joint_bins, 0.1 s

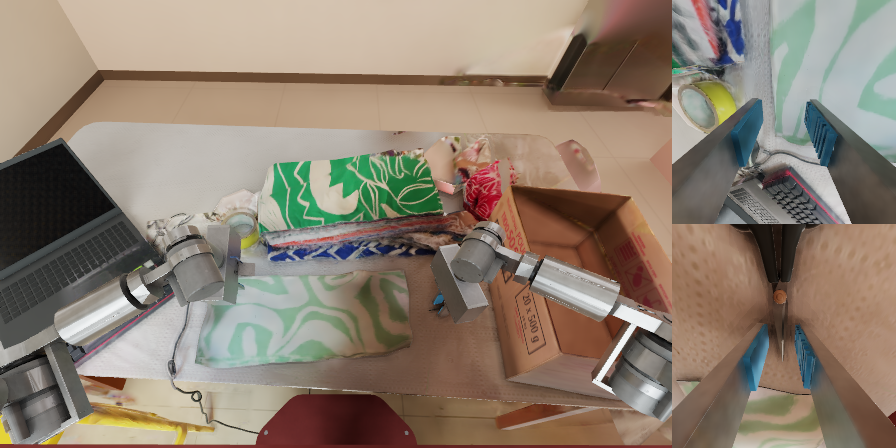R joints 144 -78 14 65 56 -79 -49, 377 -255 14, 0 1 -100, -98 -20 0, 24. L joints -111 -82 148 -98 -7 93 30, 418 227 87, 31 1 -95, -95 -2 -31, 38. Torso joints 256. Base. Head 0 53. Camera 59 -1 755, 61 0 -79, 0 -100 0

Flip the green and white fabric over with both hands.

128 128 128 129 128 127 128 79 128 128 128 128 128 128 128 130 128 128 128 128 128 128
